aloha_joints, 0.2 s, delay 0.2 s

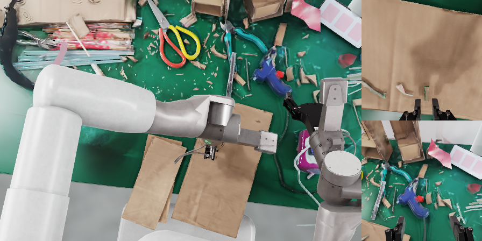R joints -8 13 1 -126 6 61 8, 462 -224 176, 79 14 -59, 17 -99 -1, 70. L joints -89 1 124 -85 -78 55 -11, 344 -25 28, 0 0 -100, -100 0 0, 17. Camera 110 18 1125, 26 4 -97, 15 -99 0
[-1.555, 0.023, 2.172, -1.482, -1.364, 0.963, -0.199, 0.24, -0.144, 0.225, 0.023, -2.191, 0.107, 1.068, 0.141, 1.00]

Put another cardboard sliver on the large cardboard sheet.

[-1.645, 0.114, 2.236, -1.551, -1.271, 0.883, -0.317, 0.25, -0.144, 0.225, 0.023, -2.191, 0.107, 1.068, 0.141, 1.00]
